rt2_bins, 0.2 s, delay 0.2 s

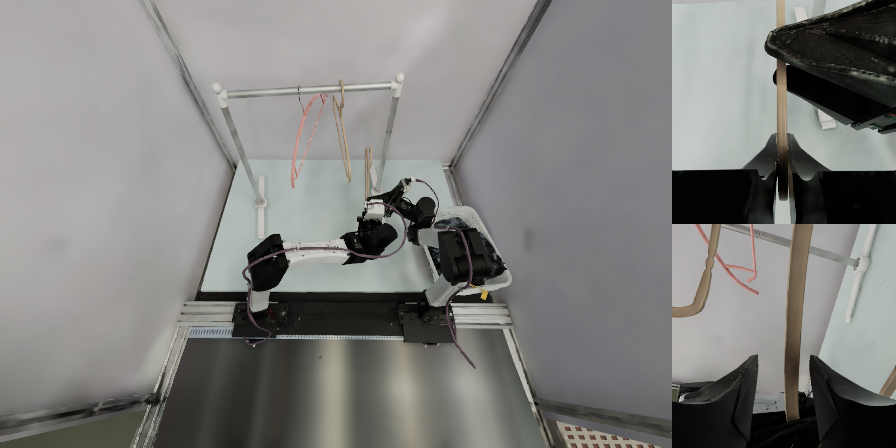R 350 -99 233, 50 86 10, 22 -2 -98, 41. L 299 -89 195, 96 -4 -26, -4 -100 0, 6. Camera -168 16 950, 51 1 -86, 1 -100 -1

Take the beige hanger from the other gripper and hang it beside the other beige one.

0 128 128 128 128 128 128 132 128 128 128 128 128 128 255
